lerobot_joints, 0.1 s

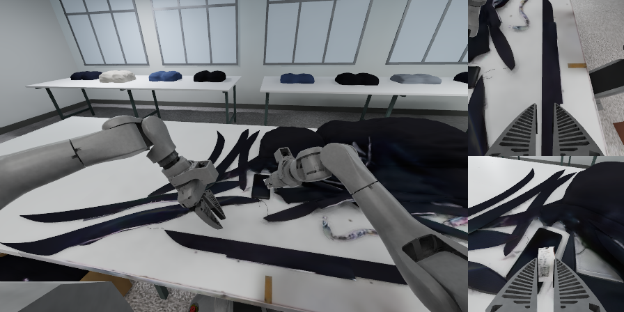R joints -62 -22 -19 -105 57 -72 -33, 410 -123 62, 66 18 -73, 25 -97 0, 29. L joints 30 63 61 -118 -19 35 -71, 169 83 108, -10 -49 -87, -98 19 0, 30. Base. Camera -235 27 593, 85 1 -52, 0 -100 -2
{"right_j1.pos": -61.8, "right_j2.pos": -22.4, "right_j3.pos": -18.7, "right_j4.pos": -104.7, "right_j5.pos": 57.3, "right_j6.pos": -71.8, "right_j7.pos": -32.5, "right_grip.pos": 24, "left_j1.pos": 30.4, "left_j2.pos": 62.9, "left_j3.pos": 61.3, "left_j4.pos": -117.7, "left_j5.pos": -19.0, "left_j6.pos": 35.4, "left_j7.pos": -71.3, "left_grip.pos": 25, "forward.pos": 0.0, "left.pos": 0.0, "turn_left.pos": 0.0}

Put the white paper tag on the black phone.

{"right_j1.pos": -60.8, "right_j2.pos": -20.2, "right_j3.pos": -20.9, "right_j4.pos": -101.6, "right_j5.pos": 55.3, "right_j6.pos": -69.3, "right_j7.pos": -33.3, "right_grip.pos": 21, "left_j1.pos": 30.4, "left_j2.pos": 62.9, "left_j3.pos": 61.3, "left_j4.pos": -117.7, "left_j5.pos": -19.0, "left_j6.pos": 35.4, "left_j7.pos": -71.3, "left_grip.pos": 24, "forward.pos": -0.1, "left.pos": 0.0, "turn_left.pos": 0.0}
